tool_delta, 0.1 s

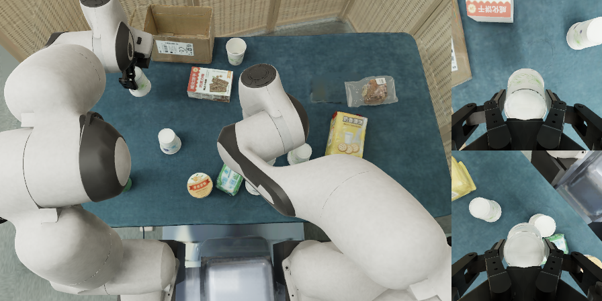R 112 866 286, 15 98 -14, -66 0 -75, 58. L -280 890 535, 0 100 0, -11 0 -99, 58. Camera 1063, 0 95 31, 100 0 0

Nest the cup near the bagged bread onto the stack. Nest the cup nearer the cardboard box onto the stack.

R517531507500500500501 L500500500500500500500
